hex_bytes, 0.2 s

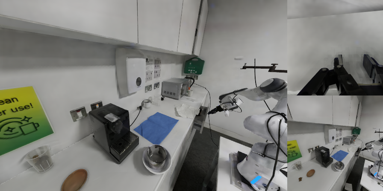R 860 639 1024, -49 75 45, -70 -2 -72, 40. Camera 544, 0 36 93, 100 0 0

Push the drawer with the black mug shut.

7088229218047657FA8CC
